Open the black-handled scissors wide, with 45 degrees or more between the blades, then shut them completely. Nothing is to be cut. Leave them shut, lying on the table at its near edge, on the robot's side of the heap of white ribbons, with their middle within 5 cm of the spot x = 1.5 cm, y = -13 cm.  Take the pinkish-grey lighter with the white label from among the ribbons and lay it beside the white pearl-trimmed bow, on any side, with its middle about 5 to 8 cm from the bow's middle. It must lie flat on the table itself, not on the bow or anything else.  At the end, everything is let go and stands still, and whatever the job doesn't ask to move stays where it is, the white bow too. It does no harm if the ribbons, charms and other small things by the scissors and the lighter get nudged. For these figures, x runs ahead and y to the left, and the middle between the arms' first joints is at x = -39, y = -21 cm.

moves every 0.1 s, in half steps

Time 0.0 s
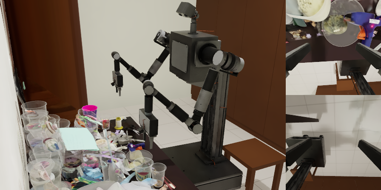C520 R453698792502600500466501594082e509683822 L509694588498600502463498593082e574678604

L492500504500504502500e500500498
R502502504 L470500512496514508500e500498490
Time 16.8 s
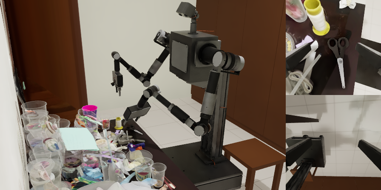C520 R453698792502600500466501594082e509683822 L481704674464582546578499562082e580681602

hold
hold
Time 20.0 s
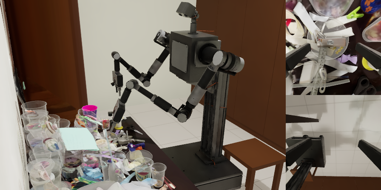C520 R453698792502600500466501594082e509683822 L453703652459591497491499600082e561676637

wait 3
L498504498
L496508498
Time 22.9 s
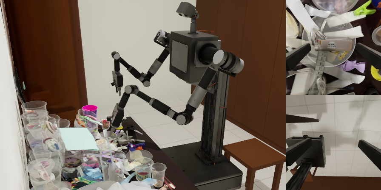C520 R453698792502600500466501594082e509683822 L451710651459591496488499599082e557672618

L498516500
L498516500e496494488
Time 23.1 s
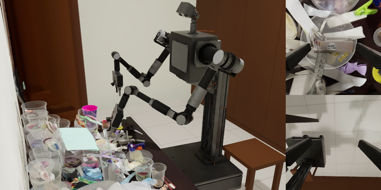C520 R453698792502600500466501594082e509683822 L450712651459591496487498599082e557672618

L496514500e494492484
L500510498498500498475
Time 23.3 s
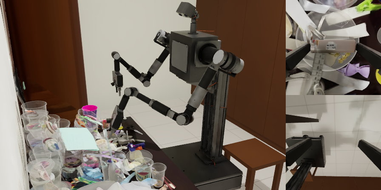C520 R453698792502600500466501594082e509683822 L450714651460591496488499599076e557672617

L500502498498500500475
L500500500500500500488
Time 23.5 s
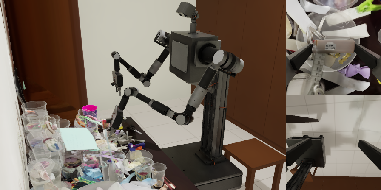C520 R453698792502600500466501594082e509683822 L450714651460591496488499599070e557672617

L500500500500500500488
L500500500500500500488
L502498500
L500494500
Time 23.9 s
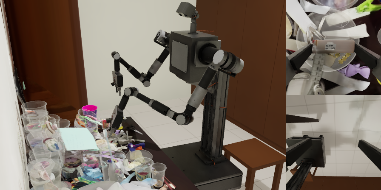C520 R453698792502600500466501594082e509683822 L450714651460591496488499599070e557672617

L504476502
L510460502
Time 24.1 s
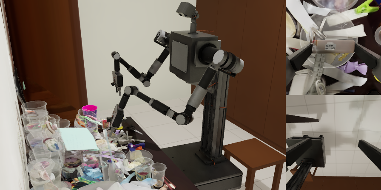C520 R453698792502600500466501594082e509683822 L451710651460591496488499599070e556671616

L524446512
L538436522
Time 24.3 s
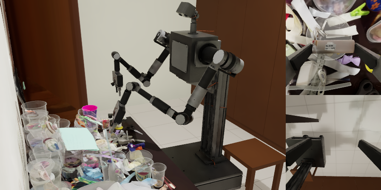C520 R453698792502600500466501594082e509683822 L454704652460591496487499599070e556671617

L546432527
L550430527
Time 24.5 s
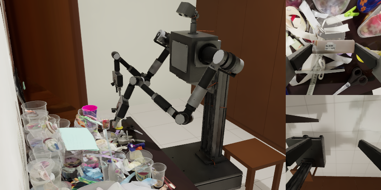C520 R453698792502600500466501594082e509683822 L460696655460591495487499599070e556671618

L548432527
L546436527
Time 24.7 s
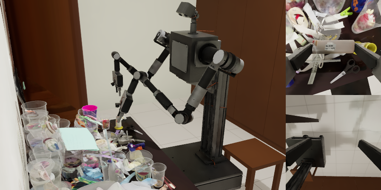C520 R453698792502600500466501594082e509683822 L465689657460591495487499599070e555671619

L536450522
L526462518
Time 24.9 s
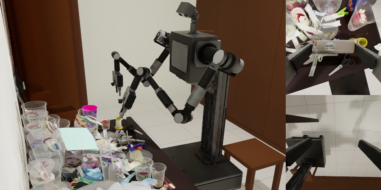C520 R453698792502600500466501594082e509683822 L468685659460591496487499599070e555671620

L512480510
L502494504
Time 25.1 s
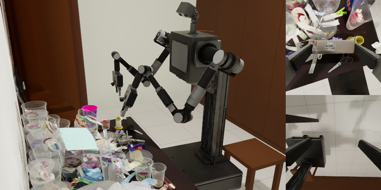C520 R453698792502600500466501594082e509683822 L470683660460591496488499599070e554671621

hold
hold
L500510510500504502490e508508504
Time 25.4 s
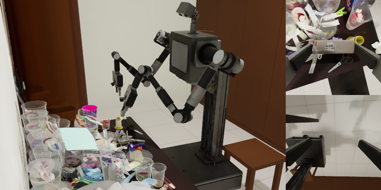C520 R453698792502600500466501594082e509683822 L470683660460591496488499599070e554671621

L502536540502514506490e532528518
L509564578504528510490e562548537
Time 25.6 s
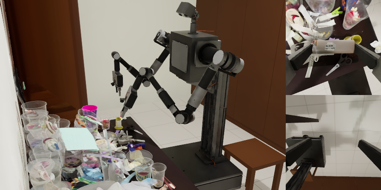C520 R453698792502600500466501594082e509683822 L470687666456590500496498600070e559675624

L519580606504538514490e587560553
L531582622504540518490e605562561
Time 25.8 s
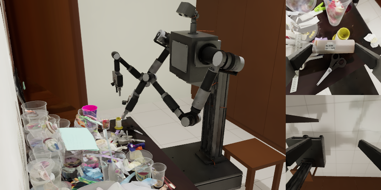C520 R453698792502600500466501594082e509683822 L471695678450586508511497599070e569681630

L543572626504540520490e611554563
L547552617504536520490e605542559
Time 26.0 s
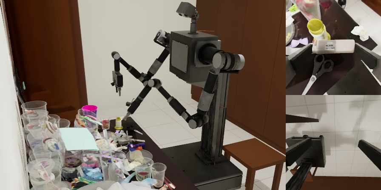C520 R453698792502600500466501594082e509683822 L475702692444581517526498596070e580686636

L543534594502528516490e585528549
L529518558500516508490e550514531
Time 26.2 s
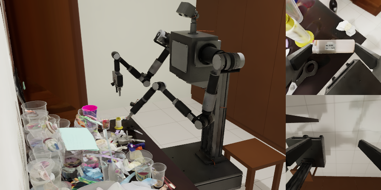C520 R453698792502600500466501594082e509683822 L479705701442578523535499594070e588689641

L512508522e520504512
L502502504
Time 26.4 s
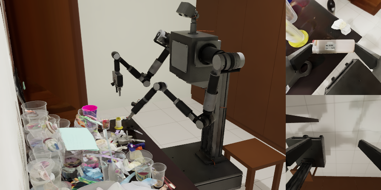C520 R453698792502600500466501594082e509683822 L480706703442578524537499593070e590689642

hold
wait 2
L494510498
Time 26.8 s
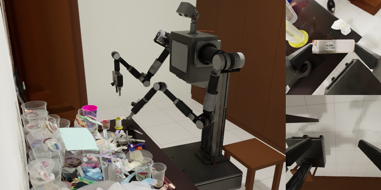C520 R453698792502600500466501594082e509683822 L480706703442578524537499593070e590689642

L488520498
L488524496500500500490
